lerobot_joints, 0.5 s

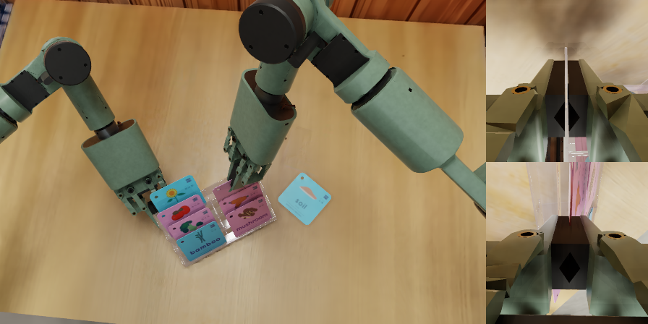R joints -21 105 62 -51 -122 -109 -55, 404 83 147, -36 24 -90, -85 -47 22, 0. L joints 38 72 -45 -66 -95 102 -78, 352 234 34, -61 -34 -72, 49 -87 0, 2. Camera 247 49 781, 28 4 -96, 3 -100 -3
{"right_j1.pos": -20.8, "right_j2.pos": 104.8, "right_j3.pos": 62.0, "right_j4.pos": -50.8, "right_j5.pos": -121.7, "right_j6.pos": -108.8, "right_j7.pos": -55.2, "right_grip.pos": 0, "left_j1.pos": 37.8, "left_j2.pos": 72.3, "left_j3.pos": -45.3, "left_j4.pos": -65.5, "left_j5.pos": -95.0, "left_j6.pos": 102.4, "left_j7.pos": -78.5, "left_grip.pos": 2}

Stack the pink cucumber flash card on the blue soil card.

{"right_j1.pos": -15.7, "right_j2.pos": 104.0, "right_j3.pos": 60.1, "right_j4.pos": -47.6, "right_j5.pos": -116.9, "right_j6.pos": -108.9, "right_j7.pos": -54.2, "right_grip.pos": 0, "left_j1.pos": 37.8, "left_j2.pos": 72.3, "left_j3.pos": -45.3, "left_j4.pos": -65.5, "left_j5.pos": -95.0, "left_j6.pos": 102.4, "left_j7.pos": -78.5, "left_grip.pos": 0}
